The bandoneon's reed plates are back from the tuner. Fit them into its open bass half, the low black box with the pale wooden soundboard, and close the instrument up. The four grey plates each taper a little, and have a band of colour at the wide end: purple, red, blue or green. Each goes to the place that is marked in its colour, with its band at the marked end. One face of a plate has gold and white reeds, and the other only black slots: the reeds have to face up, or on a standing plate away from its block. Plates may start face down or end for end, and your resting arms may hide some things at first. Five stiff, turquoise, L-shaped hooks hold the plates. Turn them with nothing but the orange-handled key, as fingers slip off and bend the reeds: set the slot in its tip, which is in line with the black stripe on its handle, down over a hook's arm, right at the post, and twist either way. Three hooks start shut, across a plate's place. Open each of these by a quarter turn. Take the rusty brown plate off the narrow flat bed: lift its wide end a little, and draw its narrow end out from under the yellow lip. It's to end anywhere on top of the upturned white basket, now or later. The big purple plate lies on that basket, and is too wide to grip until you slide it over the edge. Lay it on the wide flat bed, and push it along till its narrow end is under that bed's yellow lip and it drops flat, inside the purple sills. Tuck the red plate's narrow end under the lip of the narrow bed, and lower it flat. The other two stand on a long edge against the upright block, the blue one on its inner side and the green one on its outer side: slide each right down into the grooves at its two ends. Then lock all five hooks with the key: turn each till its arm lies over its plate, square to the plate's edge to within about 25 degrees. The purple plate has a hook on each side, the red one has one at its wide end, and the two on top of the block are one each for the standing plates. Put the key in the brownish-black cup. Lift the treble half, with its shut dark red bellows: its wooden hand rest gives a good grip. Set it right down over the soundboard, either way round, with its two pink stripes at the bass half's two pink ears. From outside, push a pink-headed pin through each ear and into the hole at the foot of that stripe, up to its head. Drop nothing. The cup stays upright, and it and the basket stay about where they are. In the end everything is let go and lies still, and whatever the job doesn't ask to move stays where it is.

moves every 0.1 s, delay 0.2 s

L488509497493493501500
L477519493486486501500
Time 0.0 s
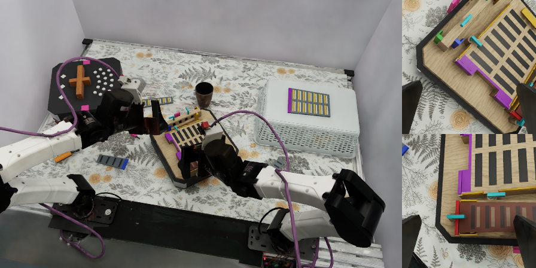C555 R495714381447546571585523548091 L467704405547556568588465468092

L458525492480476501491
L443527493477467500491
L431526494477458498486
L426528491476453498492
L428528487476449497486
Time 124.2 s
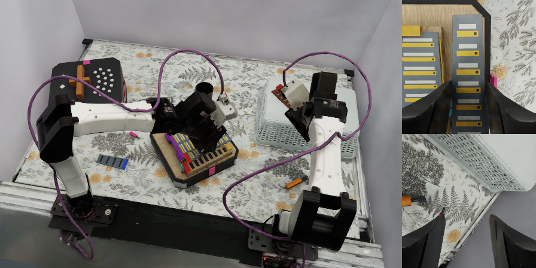C555 R585694394517583553574454549043 L510714389557577530548499413031

R507501506501499495500 L493525495499501506490
R505499505501500497500 L493522495499501506490
R504499505 L491523495498500507490
R503500504 L490523494498500508490
R503500504 L490523494498500508490
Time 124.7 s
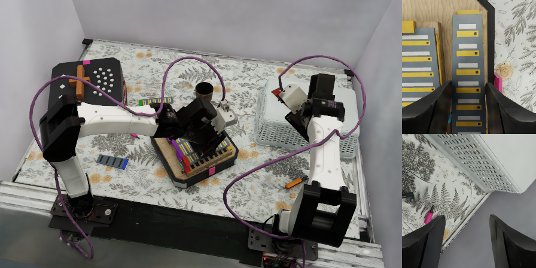C555 R586695395519583553569451552043 L511716389557576530548499412031

R503499503 L490521494498500508490
R502499502 L492516495498500506490
L494508497499500504490
L496502499
L497500499
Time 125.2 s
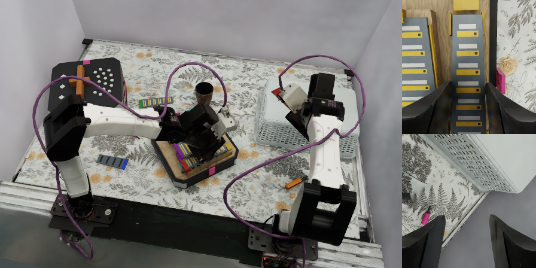C555 R587695396520582553569450552043 L509722388552580529547501412031

hold
hold
hold
hold
L501498500
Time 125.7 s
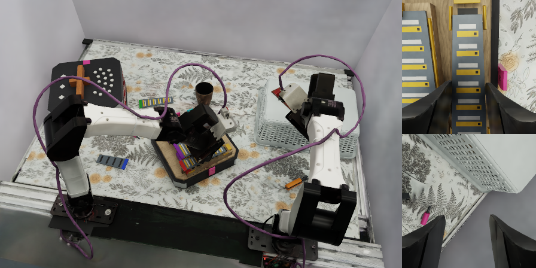C555 R587695396521582553569449552043 L508723387551581529547502412031

L501498500
L501498500
L501498500
L501498501
L501498501
L501499501499500500490
L501500502498500502490
L501501503498499504490
L502501503497499505490
L504501504497499506490
L503501503497499505490
L502501503497499504490
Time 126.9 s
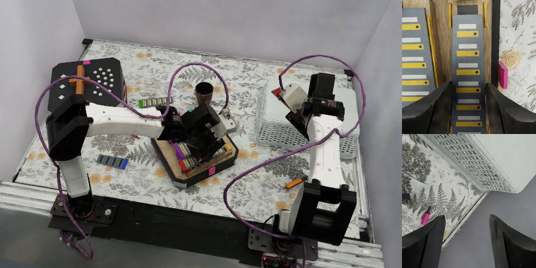C555 R587695396521582553569450551043 L508723387547584527547503412031

L500501503498499502490
L501500503
L501501502
L501501502
L502501502
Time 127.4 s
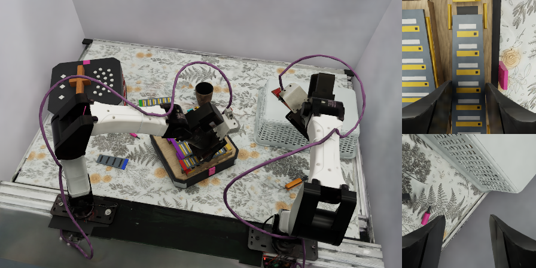C555 R587695396521582553569450551043 L508723387545585527547503412031

L502501501
hold
hold
hold
hold
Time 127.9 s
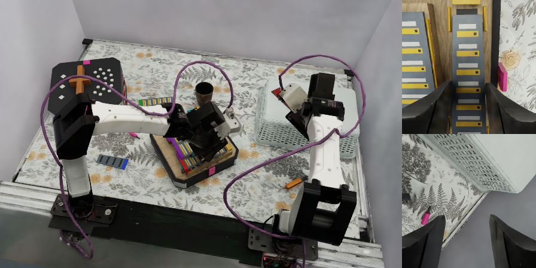C555 R587695396521582553569450551043 L509723387545585527547502412031

L500501501
L501501501
L503502502
L505503503
L506504503
L506504504
L506504503
L505504503
